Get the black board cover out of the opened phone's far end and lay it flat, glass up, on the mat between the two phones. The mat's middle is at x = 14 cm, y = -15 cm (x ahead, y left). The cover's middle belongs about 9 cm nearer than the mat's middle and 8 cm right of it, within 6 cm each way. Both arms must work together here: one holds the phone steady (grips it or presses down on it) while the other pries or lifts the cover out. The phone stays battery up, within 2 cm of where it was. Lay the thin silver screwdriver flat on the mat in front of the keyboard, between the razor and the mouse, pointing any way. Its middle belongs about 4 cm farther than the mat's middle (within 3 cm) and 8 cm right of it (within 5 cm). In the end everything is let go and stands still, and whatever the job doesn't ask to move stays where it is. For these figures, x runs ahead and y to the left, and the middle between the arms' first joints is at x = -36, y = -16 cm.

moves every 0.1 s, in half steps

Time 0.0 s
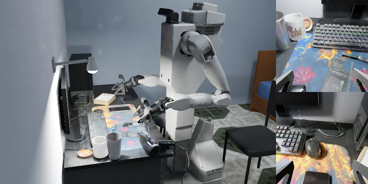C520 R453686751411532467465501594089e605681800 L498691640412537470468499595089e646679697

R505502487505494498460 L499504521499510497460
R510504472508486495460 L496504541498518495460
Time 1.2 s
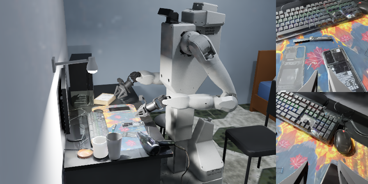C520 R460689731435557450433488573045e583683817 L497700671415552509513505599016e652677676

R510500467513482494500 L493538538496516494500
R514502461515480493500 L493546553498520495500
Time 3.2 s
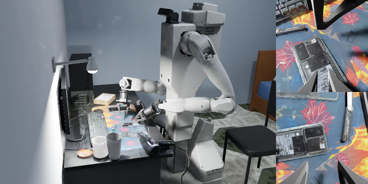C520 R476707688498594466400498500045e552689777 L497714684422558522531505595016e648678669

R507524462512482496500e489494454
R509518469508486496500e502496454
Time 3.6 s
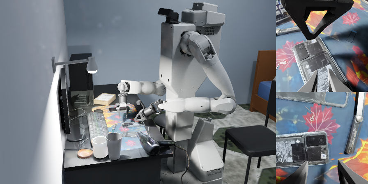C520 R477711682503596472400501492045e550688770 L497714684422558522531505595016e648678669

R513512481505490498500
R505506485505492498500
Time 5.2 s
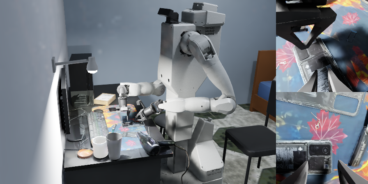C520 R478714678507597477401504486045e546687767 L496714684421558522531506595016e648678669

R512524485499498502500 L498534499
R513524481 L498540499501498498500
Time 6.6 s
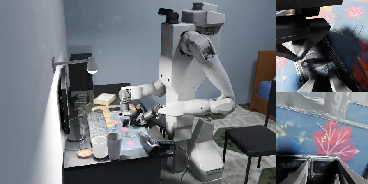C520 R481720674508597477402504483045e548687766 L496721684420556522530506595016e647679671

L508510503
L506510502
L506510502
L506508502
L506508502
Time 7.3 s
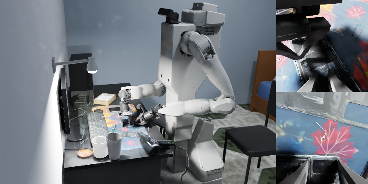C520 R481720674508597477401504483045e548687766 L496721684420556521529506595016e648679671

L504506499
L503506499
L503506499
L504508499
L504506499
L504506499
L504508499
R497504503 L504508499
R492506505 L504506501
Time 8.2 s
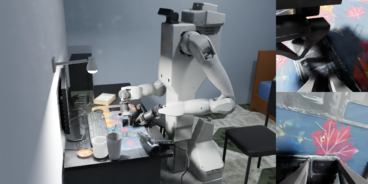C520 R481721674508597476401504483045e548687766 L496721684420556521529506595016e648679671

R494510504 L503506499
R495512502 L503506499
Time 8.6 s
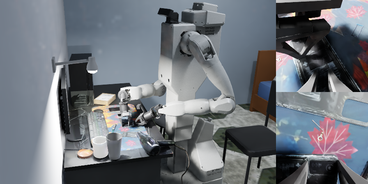C520 R480722675508597476401504484045e548687766 L496721684420556521529506595016e648679671

R502504501 L503506499
L502506501
L503506499
L503506499
L503506499
L502506501
L502506501
L503506499
L503506499
L503506499
L504506501
R500500500500500500495 L503506499
R500500500500500500495 L503506499
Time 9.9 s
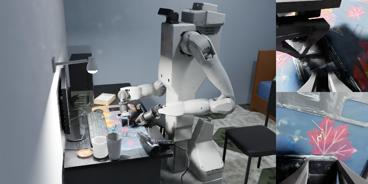C520 R480722675508597476401504483042e548687766 L496721684420556521529506595016e648679671

R500500500500500500490 L502506501
R500500500500500500490 L503506499
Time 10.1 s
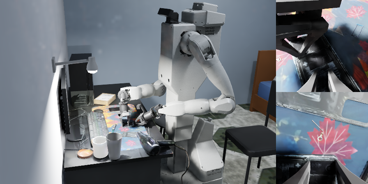C520 R480722675509597476402505483037e548687766 L496721684420556521529506595016e648679671

R498500499500500500490 L503506499
R496500501499500502494 L503506499
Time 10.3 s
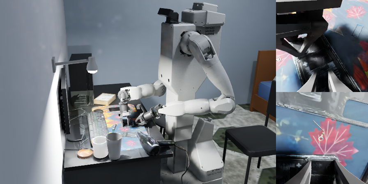C520 R480722675509597476402505483035e548687766 L496721684420556521529506595016e648679671

R496500501501500503495 L503506499
R496500501501500503495 L503506499
R498500499499500502505 L503506499
L503506499
L503506499
R496500501 L504506501
L502506501
L503506499
L503506499
L504506501
L504506501
L503506499
L503506499
L504506501
L504506501
R496494499 L504506501
R496490499 L503506499
R497486497 L502506501
R499482497 L502506501
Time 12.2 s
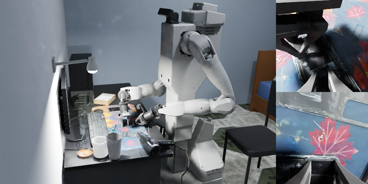C520 R480722675509597476402505483035e548687766 L496721684420556521529506595016e648679671

R503478499 L504506501
R503474497 L504506499
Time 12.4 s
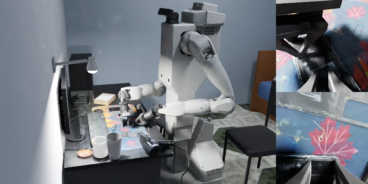C520 R480722675508597477401504483035e548687766 L496721684420556521529506595016e648679671

R501464496 L503506499
R502452494 L503506499
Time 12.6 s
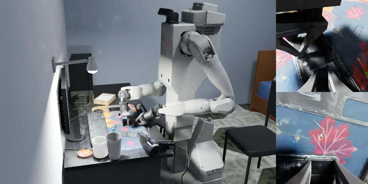C520 R480720675508597478401504484035e547687766 L495720684420555521530506595016e648679671

R502458494 L503508499
R503468492 L503510497
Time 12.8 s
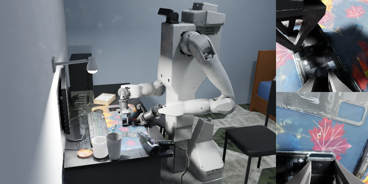C520 R479716675506597477401503484035e546686766 L496721684420556521529506595016e648679671

R506486496 L501506496
R510492497 L503506499
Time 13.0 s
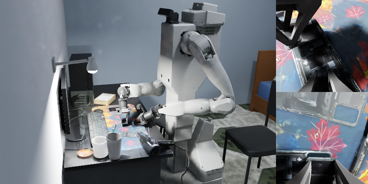C520 R479715674506597476401502484035e545686766 L496721684420556521529506595016e648679671

R509496499 L501506498
R504498499 L503506497
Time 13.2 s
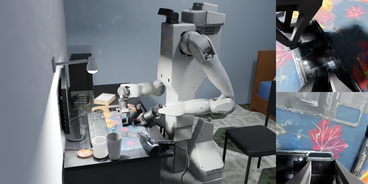C520 R479715674507597476401503483035e545686766 L496721684420556521529506595016e648679671

L501506496
L501506498
L503506497
L501506496
L501506498
L501506496
L501506496
R499498527 L496496499
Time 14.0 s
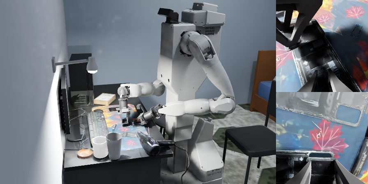C520 R479714675507597476401503483035e545686766 L496721684420556521529506595016e647679671

R497496554 L492486499
R499500574 L495468496
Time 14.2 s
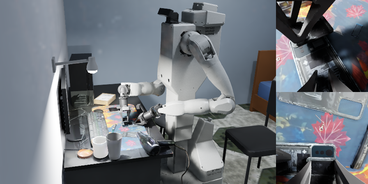C520 R479713680507597475401503483035e546687770 L496721684421558521529505595016e647679671

R497504584 L496450492
R501504573 L495438492498500506500
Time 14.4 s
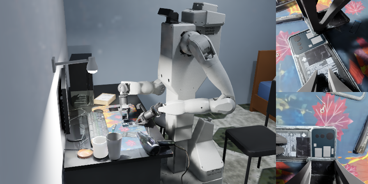C520 R479713688507597476401503484035e547688777 L498720684424561521530504595016e648678670

R511506570e500504575 L494444487495510509500
R514508573e510504576 L494452487493522508500
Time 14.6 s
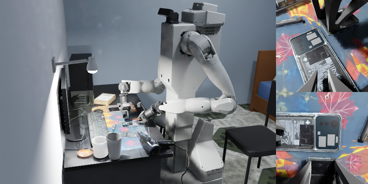C520 R480713694508597475401504483035e547688783 L499718684425562524534505594016e649677667

R514508573 L494464481491524507500
R521514570 L494466476488524509500
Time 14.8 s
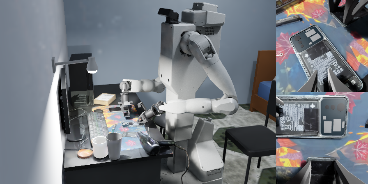C520 R482714701508597476401504484035e549689790 L501718682428563528541507591016e649676660

R526514569 L497466478489526507500
R527514561 L498466482491524507500
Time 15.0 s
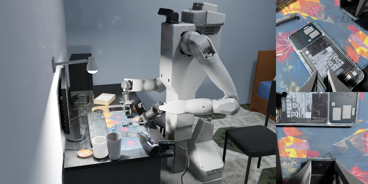C520 R484715707508597476401504484035e553689795 L503718680431565532549509587016e648674653

R520524550 L499468478491528507500
R517530540 L505470481490534505500
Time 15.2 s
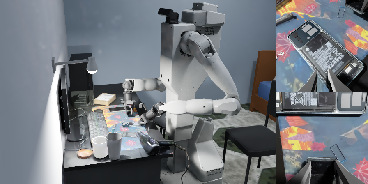C520 R486717712508597476401504484035e556689799 L505717679435567537557510581016e648671646

R512532530 L507470475487538506500
R510532521 L507472469485538505500
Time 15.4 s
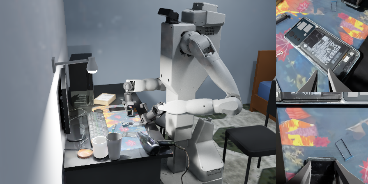C520 R487720714508597476401504484035e559689801 L507717676441569542567513573016e646668637

R504524508 L508474471488538504500
R501518503 L509474476488538504500
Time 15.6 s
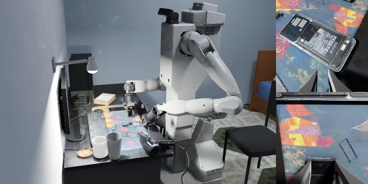C520 R488722715508597476401504483035e560689802 L510717673448572547576514563016e644664629

R497510501 L507474475488538504500
R497504501 L508474477488540504500
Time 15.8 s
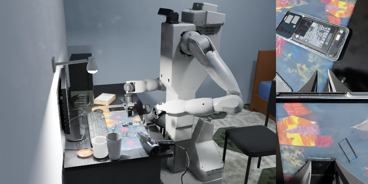C520 R488722715508597476401504483035e560689802 L513717671456574550584514553016e642660622

R497502501e491498507 L506474477487538506500
R497504501e490498509 L507474475487538506500
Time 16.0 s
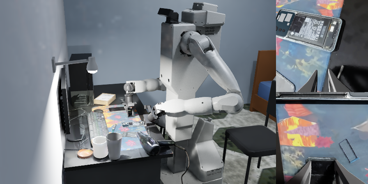C520 R488722715508597476402504483035e560688802 L515717668463577552590516541016e640656616

R497504503 L510476478490540503500
L509476480490540503500
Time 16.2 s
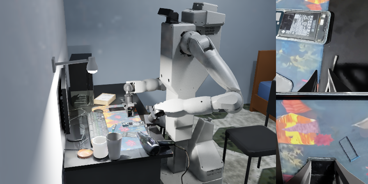C520 R488723716508597476402504483035e560688803 L518718665471579554595515529016e637653612

L496476488493524506500
L496476492493522506500
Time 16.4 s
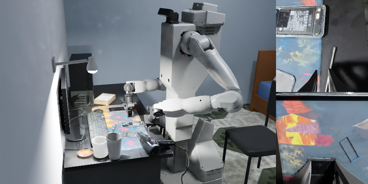C520 R488723716508597476401504483035e560688803 L518717663475581553596516522016e636651609

L501478496496526505500
L506480496496528505500
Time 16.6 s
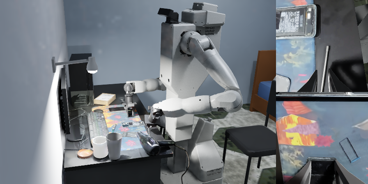C520 R488723715508597476401504483035e559688803 L521718662481582554598514513016e635650607

L492478493495516507500
L487480500498512506500
